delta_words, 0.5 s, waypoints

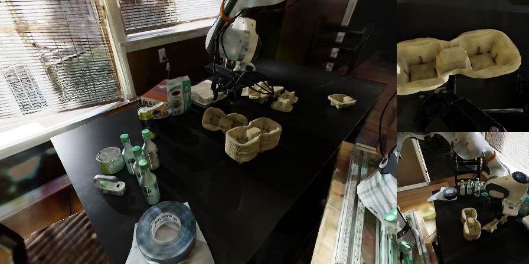R 92 420 800, -21 98 1, -74 -17 65, 77. Camera 540, -2 58 81, 100 4 0

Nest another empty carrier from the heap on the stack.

R left 5 down 10 near 50 tipaway 17 ccw 3 tipright 20 open 1
